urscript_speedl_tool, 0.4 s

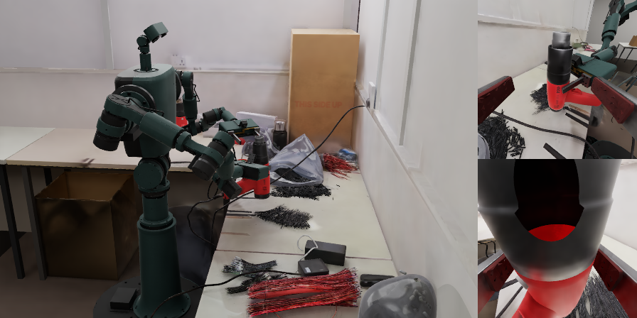R 83 663 1732, 54 18 82, 84 -2 -55, 64. L 45 590 1838, 42 18 -89, -91 0 -42, 86. Camera 847, 0 34 94, 100 0 0

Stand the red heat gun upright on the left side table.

speedl(in_tool([0.001, -0.006, 0.011, 0.02, 0.00, 0.01]), a=5) # right
rq_move(186) # right
speedl(in_tool([0.000, 0.005, 0.009, -0.02, 0.00, 0.00]), a=5) # left
rq_move(0) # left
